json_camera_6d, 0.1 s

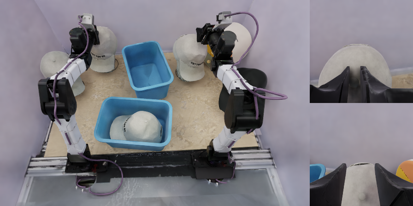R 228 -354 819, -24 -90 36, 96 -17 23, 46. L -314 -378 910, 8 -86 50, 99 11 4, 16. Camera 893, -1 -50 -87
{"right": {"position": [0.228, -0.354, 0.819], "rotation": [0.150, -0.397, -0.906, 0.959, -0.165, 0.231], "gripper": 0.046}, "left": {"position": [-0.314, -0.378, 0.910], "rotation": [0.085, -0.495, -0.865, 0.994, 0.108, 0.036], "gripper": 0.016}}

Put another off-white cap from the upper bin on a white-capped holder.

{"right": {"position": [0.229, -0.354, 0.819], "rotation": [0.150, -0.396, -0.906, 0.959, -0.165, 0.231], "gripper": 0.046}, "left": {"position": [-0.314, -0.378, 0.910], "rotation": [0.084, -0.495, -0.865, 0.994, 0.107, 0.035], "gripper": 0.046}}
